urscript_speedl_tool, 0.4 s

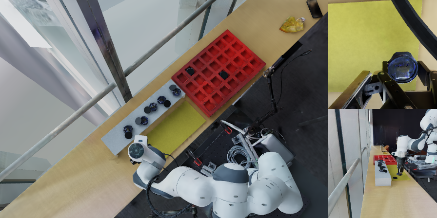R -109 1411 130, 1 100 3, -76 2 -65, 49. Camera 1466, 1 96 28, 100 -1 0

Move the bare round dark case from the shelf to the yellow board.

speedl(in_tool([0.019, -0.010, 0.041, 0.00, 0.00, 0.01]), a=5)
rq_move(230)
